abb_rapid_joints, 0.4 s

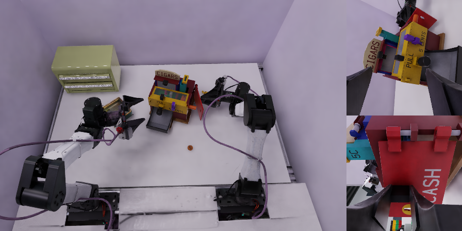R joints -7 137 70 66 -82 89, 443 -181 102, 24 97 0, 1 0 -100, 28. L joints -12 77 36 27 66 73, 313 97 213, 19 -98 -10, -51 -1 -86, 86. Camera -156 -6 958, 51 -3 -86, -4 -100 1
T_ROB_R: MoveAbsJ [-6.5,137.0,70.0,65.9,-82.1,88.6], vmax, fine, tool0;
T_ROB_R: g_MoveTo 27.9;
T_ROB_L: MoveAbsJ [-12.1,76.5,35.7,26.6,65.8,72.9], vmax, fine, tool0;
T_ROB_L: g_MoveTo 86.4;

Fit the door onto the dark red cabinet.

T_ROB_R: MoveAbsJ [-6.7,138.0,69.8,65.1,-82.2,87.8], vmax, fine, tool0;
T_ROB_R: g_MoveTo 0.0;
T_ROB_L: g_MoveTo 86.8;
